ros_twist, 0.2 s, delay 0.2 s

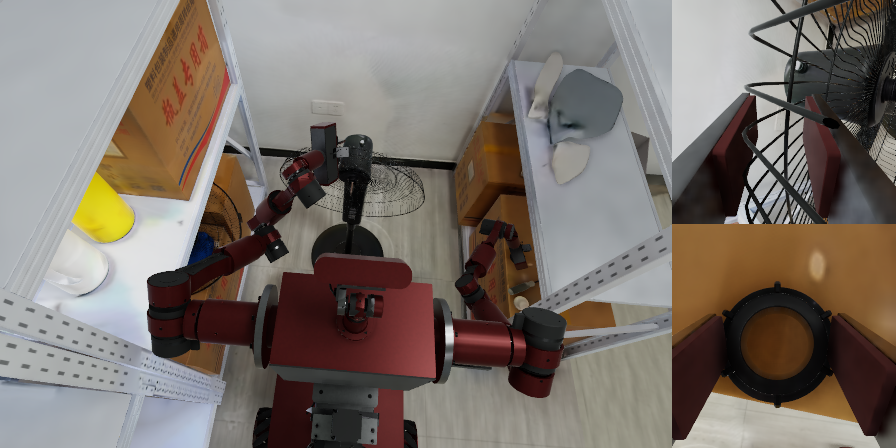R 496 -696 630, 8 -50 -86, -99 -16 0, 50. L 556 64 1178, 74 -35 -57, -64 -11 -76, 23. Camera -175 37 2082, 46 2 -89, 8 -100 2

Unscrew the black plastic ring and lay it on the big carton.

right_twist: {linear: {x: 0.000, y: 0.006, z: -0.014}, angular: {x: 0.00, y: 0.00, z: 0.00}}
right_gripper: {position: 0.009}
left_twist: {linear: {x: 0.000, y: 0.000, z: 0.000}, angular: {x: 0.00, y: 0.00, z: 0.00}}
left_gripper: {position: 0.000}
